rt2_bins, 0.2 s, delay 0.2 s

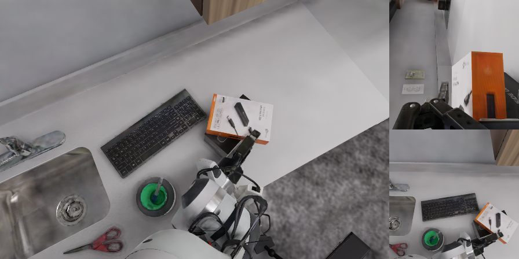R 386 -385 104, 36 -91 -19, -16 14 -98, 82. Camera 302 -132 776, 28 -15 -95, -48 -88 0

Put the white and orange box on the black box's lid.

0 126 138 145 127 128 128 0
